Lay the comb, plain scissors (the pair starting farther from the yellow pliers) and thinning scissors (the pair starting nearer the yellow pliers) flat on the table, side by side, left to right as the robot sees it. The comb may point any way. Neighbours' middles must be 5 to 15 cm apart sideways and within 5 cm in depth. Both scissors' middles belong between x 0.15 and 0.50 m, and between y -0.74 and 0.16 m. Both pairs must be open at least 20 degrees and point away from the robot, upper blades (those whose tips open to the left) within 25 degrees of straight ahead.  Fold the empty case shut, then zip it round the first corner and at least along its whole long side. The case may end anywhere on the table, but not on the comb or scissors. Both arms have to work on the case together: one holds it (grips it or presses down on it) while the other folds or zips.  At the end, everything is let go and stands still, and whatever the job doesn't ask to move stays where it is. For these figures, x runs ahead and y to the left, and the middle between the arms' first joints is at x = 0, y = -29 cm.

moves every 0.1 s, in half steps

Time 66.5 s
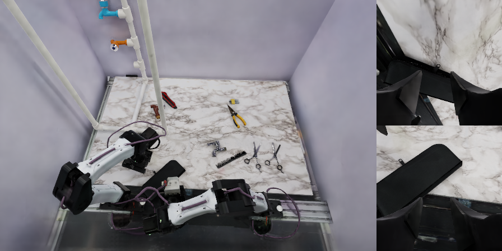C559 R478730315493542590600499508049 L445731342477597507527499596049

R484472495505498512500 L502496500
R492480500504498508500
R494482504504500506500
R494482506504500506500
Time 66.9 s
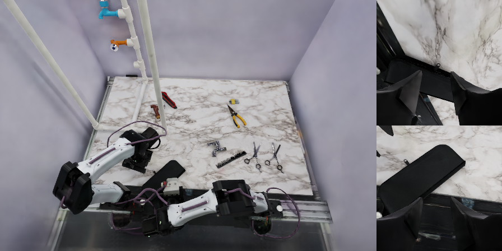C559 R477729315491541591600501509049 L445731341476597507527500596049

R496484504
R498488504
R500490502
R500494502
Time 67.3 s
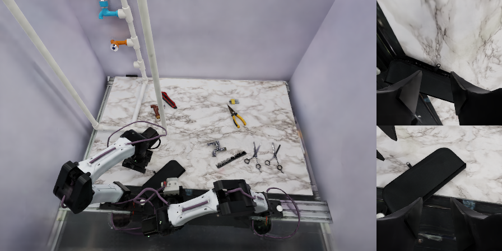C559 R476728315491540591600503509049 L445731341476597507527500596049

hold
hold
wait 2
L504506502498512496500
L510512503496522492500
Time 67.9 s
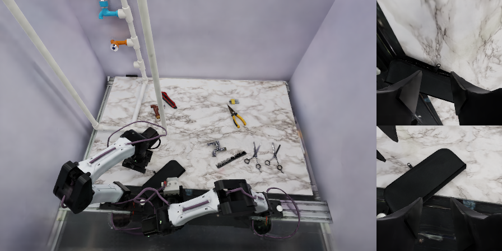C559 R476727315490540591600504509049 L445731341476597506529501596049

L514518503493532486494
L518522503491538483494
L520528501489540479492
L520532495487542479500
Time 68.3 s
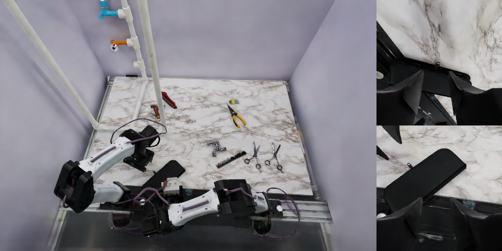C559 R476727315490540591600504509049 L447733342482598507543502590042

L522534493487544479493
L524532495487544477495
L524532495489544477494
L522534495489542477500
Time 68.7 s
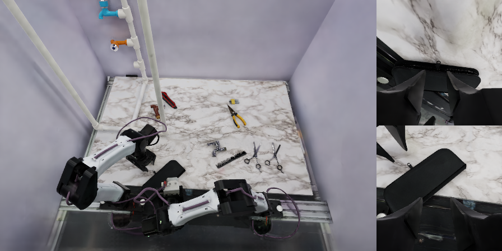C559 R476727315490540591600504509049 L449736342490599503559503581035

L520538493491538479500
L520540495491532481500
L516540495495524484500
L514538497497516486500
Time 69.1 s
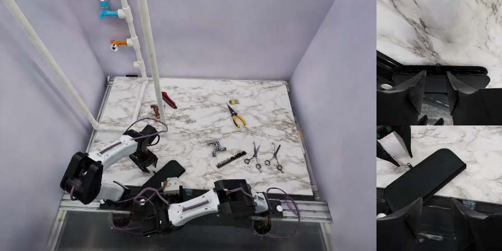C559 R476727315490540591600504509049 L451740341495600500570503572034

L512534497499510488500
L510526497499506490500
L508526498500504492500
L508526496500502492500
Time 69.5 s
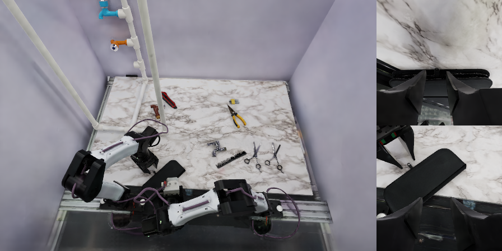C559 R476727315490540591600504509049 L451743341497600500571502570034

L506530494498502492500
L506528494498502492500
L506522496498502492500
L506516496500502492500
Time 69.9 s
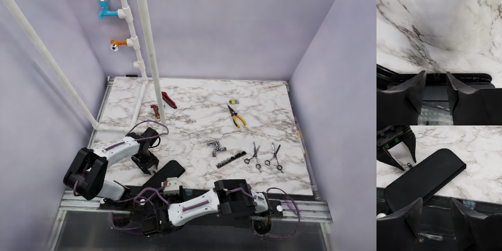C559 R476727315490540591600504509049 L452746341497600500571502570034

L506512494500502492500
L504510492500502494500
L504510492498502494500
L504508492498502494500
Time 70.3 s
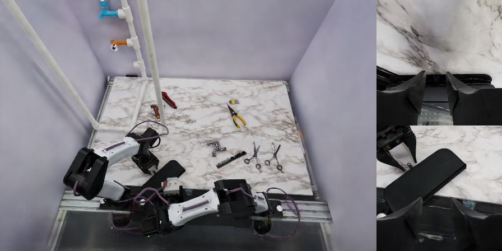C559 R476727315490540591600504509049 L452746341497600500571502570034

L504508494498502494500
L504504498
hold
hold
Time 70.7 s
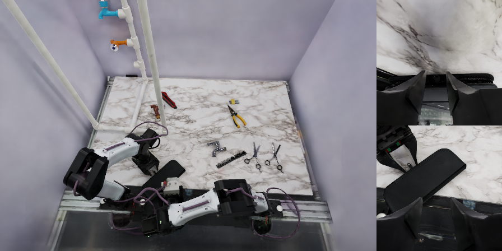C559 R476727315490540591600504509049 L452747341500600499572501569034

hold
hold
hold
hold
R498502506498496498500 L498500498500500500477
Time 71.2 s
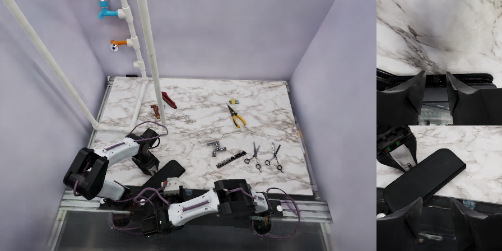C559 R476728315490540591600503509049 L452747341500600499572500569031

R497504514496492496500 L498500498500500500477
R495502518494488496500 L498500498500500500472
R489492523492488500500 L500500500500500500487
R484488527490486503500 L500500498500500500492
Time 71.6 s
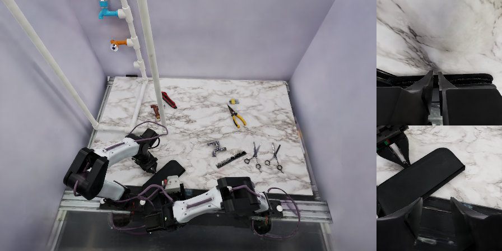C559 R477729317487541590599500514049 L452747341500600500572500570009

R481490525490484501500 L500500498500500500492
R479496525490482499495 L498498502500502500492
R477498523490482499495 L498496506
R475498525488480501494 L495496516500508500492
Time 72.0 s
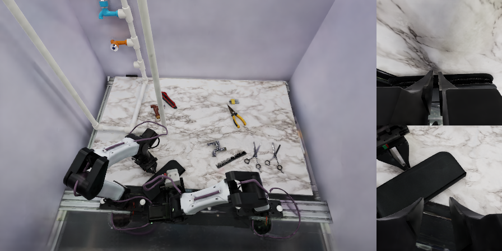C559 R478730322483545588598498520045 L452747341500600499572500569009

R476498527488480501500 L494496526500514502492
R474496530488478501500 L494496540500520502492
R470492532488476501500 L495494552502524502492
R470494534486472501500 L496494564504526500492
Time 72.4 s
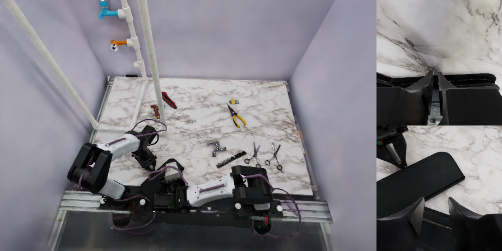C559 R478731327478550584596495528043 L451748344500600496577502564009

R470494536486470501500 L494492570506528500492
R468494538484468501493 L494492574508530500492
R464492540484466501493 L496494574508532500492
R464494540484464501493 L496494570508532500492
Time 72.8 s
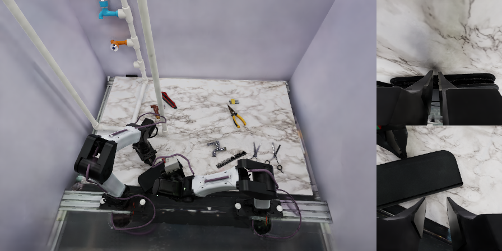C559 R478733333473556578593494537037 L449748351500600496583502555009

R464494540484462501500 L496494568508530500492
R464494540484460501495 L496494562508526500492
R462490538486460501500 L495494558508524502492
R462490538486458503495 L499494546506518502492
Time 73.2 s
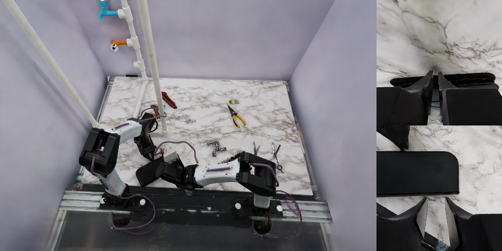C559 R477735342466565568586492550031 L449748358500600497590501543009

R462488538486458503500 L498496540506516502492
R458486541486458505495 L498496530504510502492
R456484543486460505500 L497496524504506502492
R450484541488462507495 L499496522
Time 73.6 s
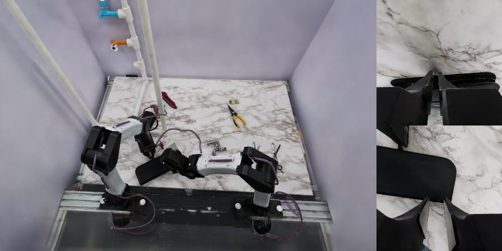C559 R477735349459570558578494562026 L449748360501600497592501539009

R452492537488464505500 L499496520
R461508522490468503500 L501496520
R469518514492474500500 L501496520
R470518506494482502500 L501496518
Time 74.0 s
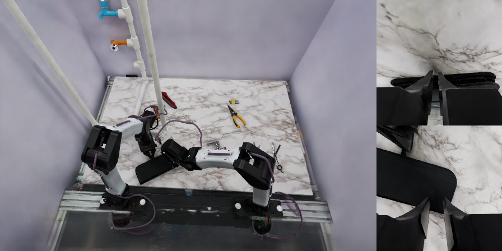C559 R475737352454574550571496570024 L449748361500600498593500538009

R470516504496486506500 L499496514
R470512506498490508500 L498498508
R469510510501492510500 L498500504
R476514507498494508500
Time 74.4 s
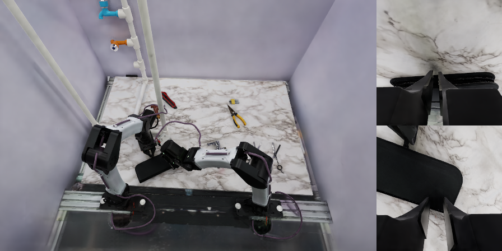C559 R475740352454575547569496572024 L448747363500600499593501538009

R484524505496494504500
R494532500494496498500
R502540496494496496500
R510550491492496492500
R513558489489496489500
R517562489489496489500
R521566487487496487500
R523570485487496485500
R527576482487494483500
R529578482485494481500
R533582480485496481500
R537586478485496479500
R537586480485496479500
R535586478485496479500
R535586478485496479500
R535586478485496479500
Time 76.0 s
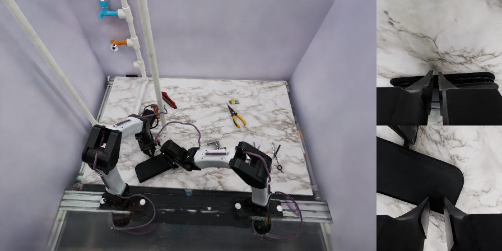C559 R475740352454575547569497573024 L448747363500600499593501538009

R537586478485496479500
R535586478485494479500
R535586478485496479500
R535586478485496479500
R541586478485496477500
R545586477484496475500
R547586475484496475500 L498500498502496500492
R551586475484496473500 L496500496502494500492
R551586475484496473500 L490500493500490500492
R549586475484496473500 L483500489500488500492
R549586475484496473500 L475500483500486500492
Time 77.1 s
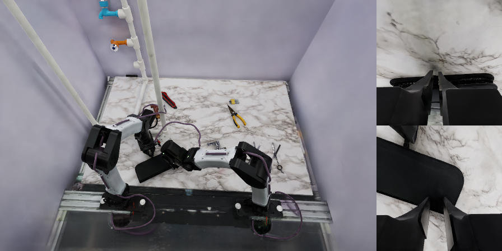C559 R475740352453575547569497573024 L448747363500600499592500540009

R549586475484496473500 L469500476500486500492
R549584475484496473500 L460496472502490502492
R549584475484496473500 L456496471502494504492
R547584477484496473500 L454496469
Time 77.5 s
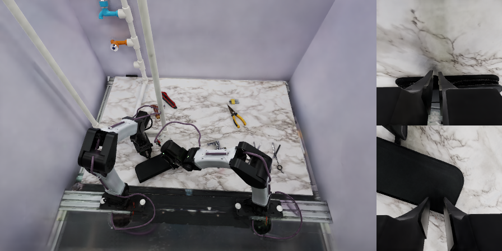C559 R475740352453575547569497573024 L444747361501600499589499546009

R547584477484496475500 L452498469
R547584477484496475500 L452498469
R547584475484496473500 L454498469500504504492
R549586475484496473500 L464498474500506504492
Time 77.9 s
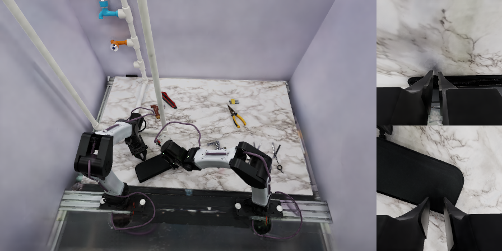C559 R475740352453575547569497573024 L438748358501600499588499548009

R549584475484496473500 L469498478500506504492
R547584475484496475500 L473498480502506504492
R547584477484496475500 L473498478502504504492
R547584475484496473500 L475496479
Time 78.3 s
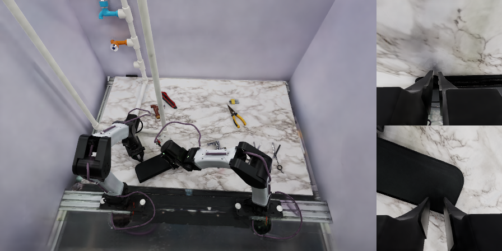C559 R475740352453575547569497573024 L435748356501600499588500547009

R547584475484496473500 L477496481
R547584475484496473500 L477498481
R547584477484496473500 L477498481
R547584477484496473500 L481498483
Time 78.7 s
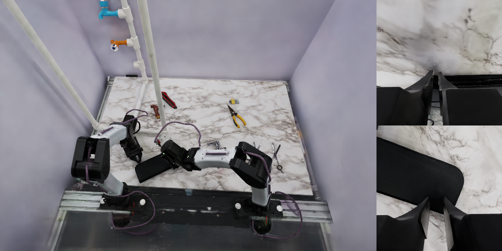C559 R475740352453575547569497573024 L433747355501600499588499547009

R547584475484496473500 L485498487
R547584477484496473500 L489498489
R547584477484496473500 L489498489
R547584477484496473500 L489498489
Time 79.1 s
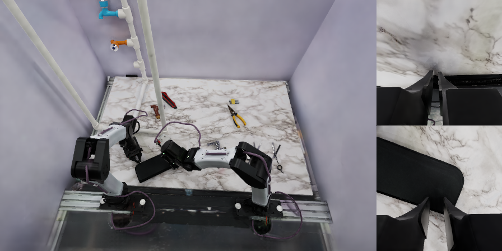C559 R475740352453575547569497573024 L432747355501600499589499546009

R547584477484496473500 L489498489
R547584477484496473500 L491498490
R547584477484496473500 L494500492
R547584475484496473500 L498502494
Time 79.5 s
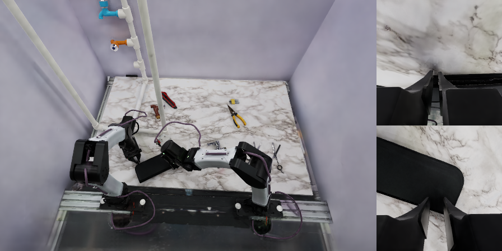C559 R475740352453575547569497573024 L431747354500600500589500546009

R547584477484496473500 L498502494
R547584477484496473500
R547584475484496473500
R547584475484496473500
R547584477484496473500
R547584477484496473500
R547584477484496473500 L498500494498486498492
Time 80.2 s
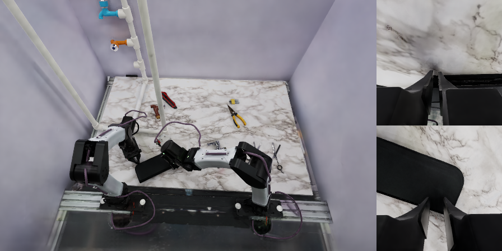C559 R475740352453575547569497573024 L431747354500600500589500546009

R547584477484496473500 L493500490498472498492
R547584477484496473500 L489500487498458498492
R547584477484496473500 L489498487500448498492
R547584477484496473500 L489498485500444498492
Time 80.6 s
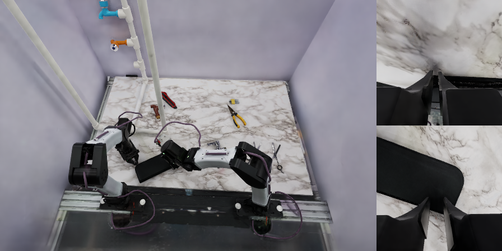C559 R475740352453575547569497573024 L429747352500600500580500560009

R547584477484496473500 L491498484498440498492
R547584477484496473500 L491500483498440498492
R547584477484496473500 L493500482498438498492
R547584475484496473500 L493500478498438498492
